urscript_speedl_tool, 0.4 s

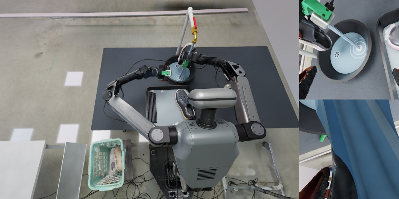R 304 914 745, -6 73 68, -95 -26 20, 60. L 141 893 560, 72 61 33, -5 52 -85, 91. Camera 1166, 0 93 36, 100 0 0

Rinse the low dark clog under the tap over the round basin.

speedl(in_tool([0.000, 0.001, 0.000, 0.00, 0.00, 0.00]), a=5) # right
rq_move(197) # right
speedl(in_tool([0.000, 0.000, 0.000, 0.00, 0.00, 0.00]), a=5) # left
rq_move(0) # left
